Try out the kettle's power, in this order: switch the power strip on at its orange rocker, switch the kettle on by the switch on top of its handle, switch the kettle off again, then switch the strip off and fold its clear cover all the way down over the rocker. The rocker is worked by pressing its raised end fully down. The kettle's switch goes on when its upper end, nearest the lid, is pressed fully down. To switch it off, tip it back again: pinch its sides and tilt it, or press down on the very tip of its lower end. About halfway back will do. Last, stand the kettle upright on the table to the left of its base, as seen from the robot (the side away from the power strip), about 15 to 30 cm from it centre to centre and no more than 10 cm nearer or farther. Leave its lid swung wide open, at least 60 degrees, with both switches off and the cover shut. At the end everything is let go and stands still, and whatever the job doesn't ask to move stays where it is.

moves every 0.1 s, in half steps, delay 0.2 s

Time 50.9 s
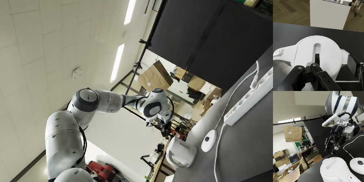C490 R543535535456557570584497555056e500431420

hold
hold
hold
hold
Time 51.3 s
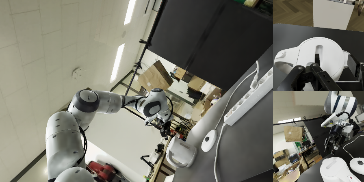C490 R542535535454557568583500556056e499432421

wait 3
R496498507500502500500
R491500513
R485504526500508500500
R478506538500512500500
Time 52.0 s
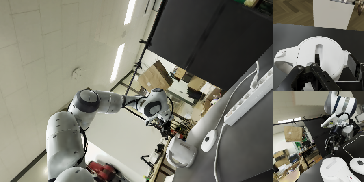C490 R543535535454557568583501556056e499432422

R482512540501514498500
R484520537501514498500
R491526522501512498500
R498528513501510498500
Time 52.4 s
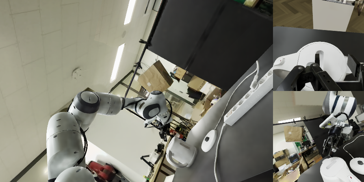C490 R539535539455557568584501554056e499432423

R504526505501508498500
R507522504502508496500
R506520505502508496500
R508518506502506496500
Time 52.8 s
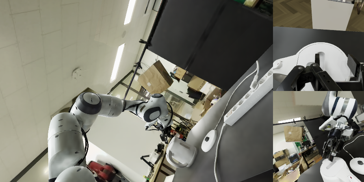C490 R538539541455557569585502553056e499434425

R505516507505506496500
R507516508505506496500
R507512508505506496500
R507510508503506495500
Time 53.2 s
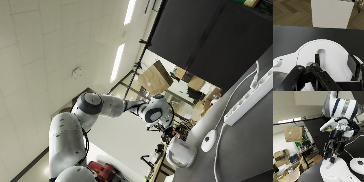C490 R538541540456558569585503552056e499435425

R507510508503504495500
R505508507505504496500
R505508507505504496500
R505508507505504496500
R505508507503504495500
